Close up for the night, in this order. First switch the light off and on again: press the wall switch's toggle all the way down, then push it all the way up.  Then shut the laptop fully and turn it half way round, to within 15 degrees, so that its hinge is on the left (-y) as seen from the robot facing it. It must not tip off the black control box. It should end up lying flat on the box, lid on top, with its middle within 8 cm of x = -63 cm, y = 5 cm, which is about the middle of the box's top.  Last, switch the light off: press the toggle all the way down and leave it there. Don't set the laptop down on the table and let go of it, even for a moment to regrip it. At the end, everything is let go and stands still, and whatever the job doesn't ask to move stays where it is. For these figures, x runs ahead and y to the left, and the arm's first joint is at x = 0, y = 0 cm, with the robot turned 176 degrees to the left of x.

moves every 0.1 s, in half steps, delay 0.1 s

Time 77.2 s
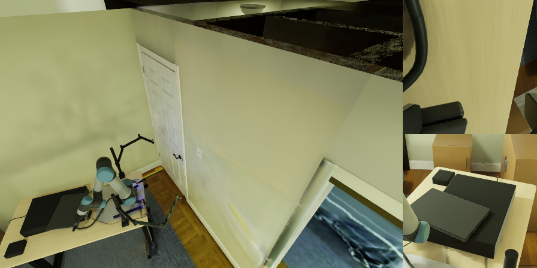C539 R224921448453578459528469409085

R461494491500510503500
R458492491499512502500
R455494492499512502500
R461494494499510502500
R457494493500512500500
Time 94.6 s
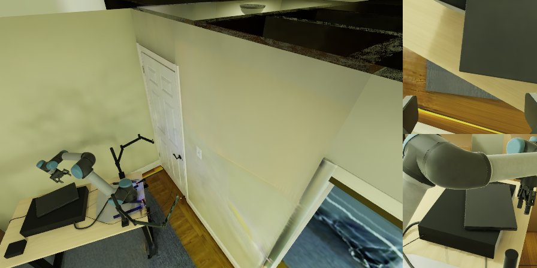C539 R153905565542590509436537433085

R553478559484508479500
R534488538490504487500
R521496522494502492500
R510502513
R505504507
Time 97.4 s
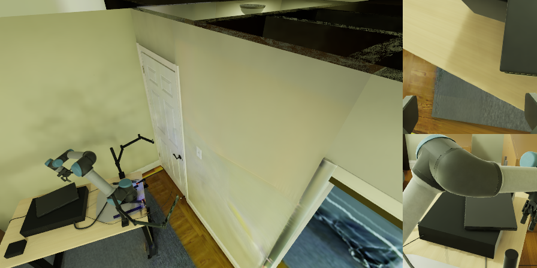C539 R161916574552586501438538432085

R506524489
R510514488
R511508486
R513504485
R513500485500502500500
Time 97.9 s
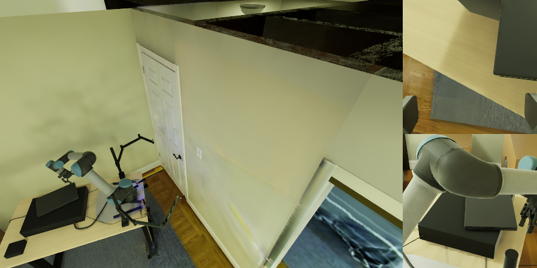C539 R162920573552585501438539432085

R513498485
R514496486500504500500
R516496484500506500500
R518496484500506500500
R525496479500508500500
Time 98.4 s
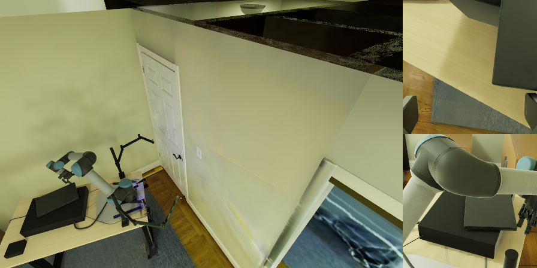C539 R163921572552585500437539433085

R532496474500510500500
R528494476500508500500
R532494474500510500500
R533494473500510500500
R528494476500508500500
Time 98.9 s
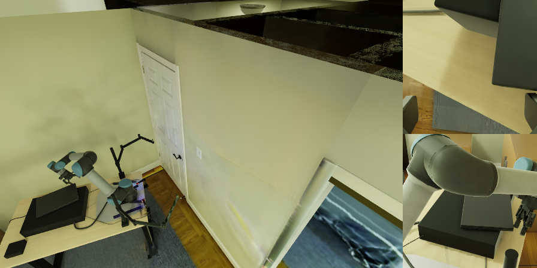C539 R167921569552585498434539436085

R530494473500510500500
R533496470500510500500
R526496475499508502500
R529496472499508502500
R533496470499510502500
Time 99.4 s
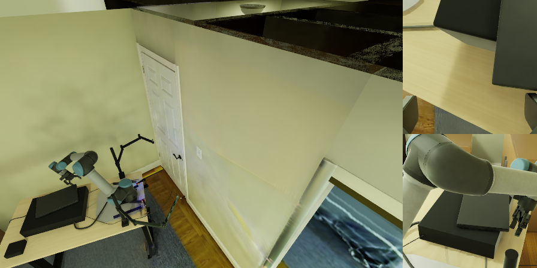C539 R171920566552585495431539439085

R527494473500508500500
R530494470500510500500
R531494469500510500500
R526496472500508500500
R528496469500508500500
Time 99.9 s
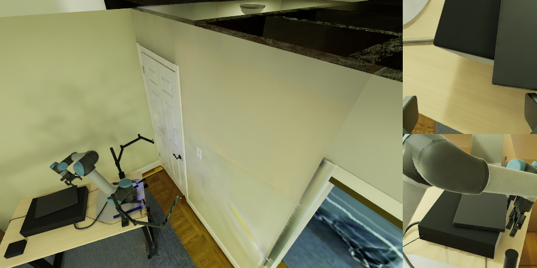C539 R175920563552585493428539443085

R531496466500510500500
R524496471500508500500
R527496468498508499500
R529496464498508499500
R525496469498508499500
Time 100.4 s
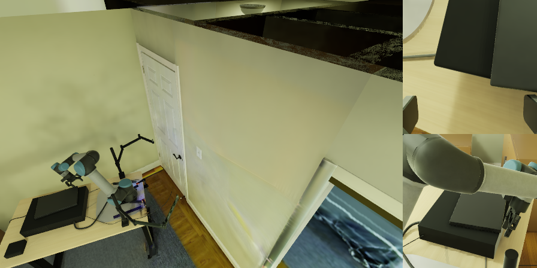C539 R179920559551585490425539446085

R528496466500508500500
R529496464500510500500
R525496469500508500500
R528496466500508500500
R528496463499508502500
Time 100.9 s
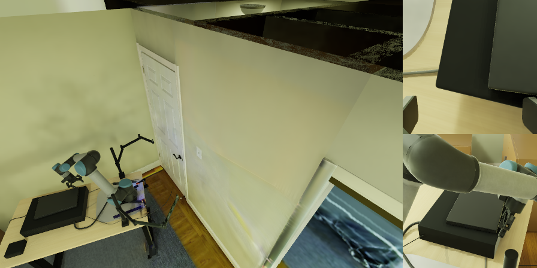C539 R182920555551585488423539450085

R523496469499508502500
R525496466499508502500
R528496463500510500500
R524496468500508500500
R525496466500508500500
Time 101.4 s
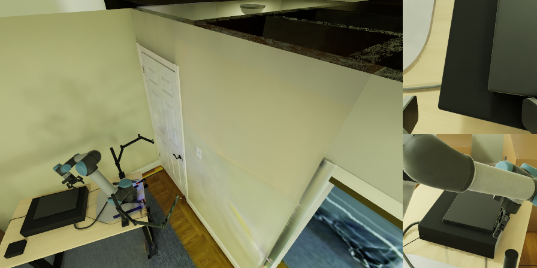C539 R186920551550585486420539454085

R526496462500508500500
R521496468500506500500
R524496465500508500500
R525496461500510500500
R522496467499508502500
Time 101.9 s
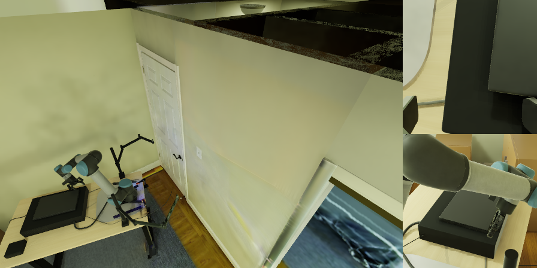C539 R189920548550585484419539457085

R520496470499508502500
R517498473
R510494488
R506490499
R500486510
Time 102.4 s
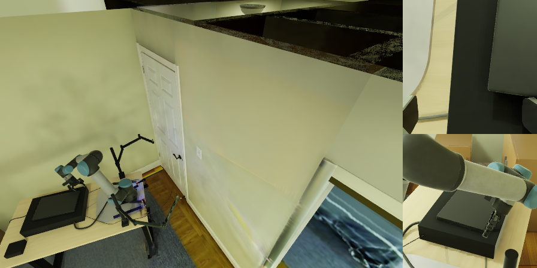C539 R191920544549585482417539460085

R497484516
R496484517
R497476516
R497466513
R497458510
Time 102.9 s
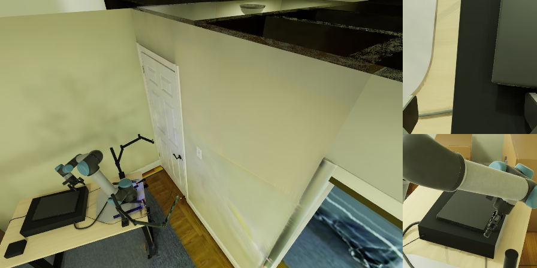C539 R191918546549585481417539460085

R498450509
R498448506
R498456506
R499466504
R499476504
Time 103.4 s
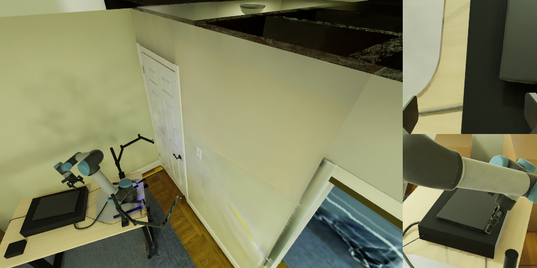C539 R191913547549585481417539460085

R500484503
R500490503
R500492503
R499494502
R499494502
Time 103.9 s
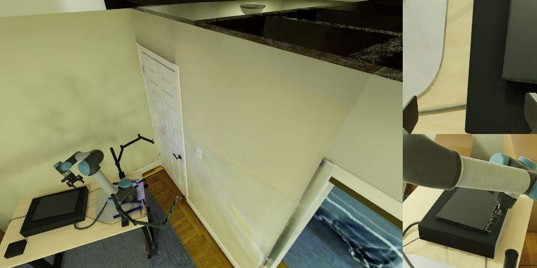C539 R191911547549585481417539460085

hold
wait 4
R503500497
R509490492500500497500
R518476481
R533456470499500494500
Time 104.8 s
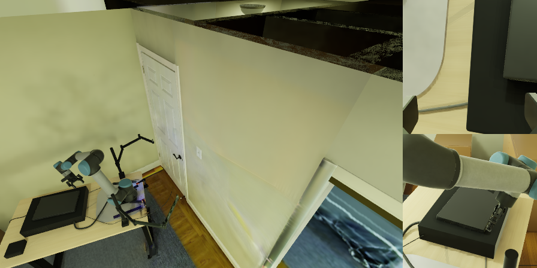C539 R191909548549585481417539460085

R547434456499498492500
R564414441499498489500
R581396430499496486500
R600378419500496484500
R619360409501496483500
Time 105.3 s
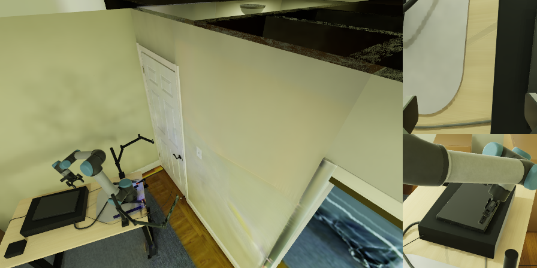C539 R197901542552583481419542459085

R641346401502496481500
R665334394502496478500
R633372417501496483500
R652366416502496481500
R674360415504494480500
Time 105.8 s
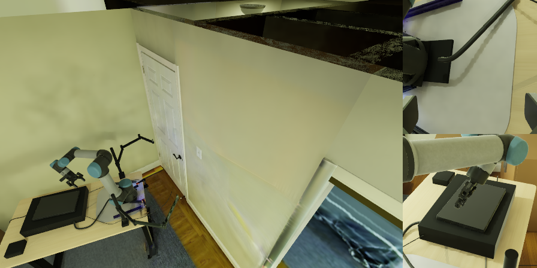C539 R218877527560578483424550458085

R710342409503494477500
R675374426502494481500
R700366427504494480500
R727360428506494477500
R685390445505494481500
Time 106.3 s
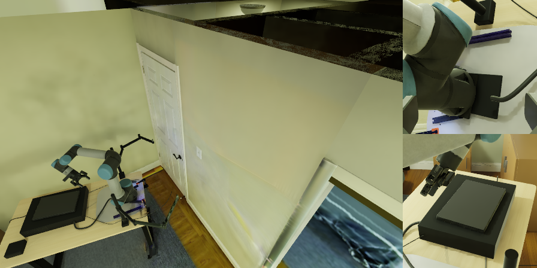C539 R245855516568572487431558457085

R721380446508494478500
R751374450509492476500
R708402461507494479500
R745394466508492478500
R776392476510492475500
